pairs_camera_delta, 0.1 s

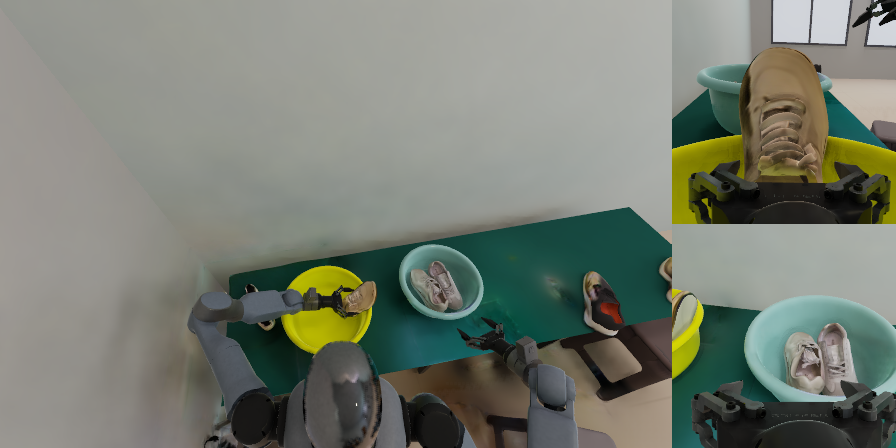R 480 358 999, -29 -22 93, 93 -30 22, 103. L 99 345 1227, 96 8 27, 12 77 -63, 103. Camera 1304, -3 -62 -78

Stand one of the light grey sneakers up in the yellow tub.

L: position x=-2 y=-1 z=-1 rotation rx=+0.1 ry=+0.0 rz=+0.0 grip=-1
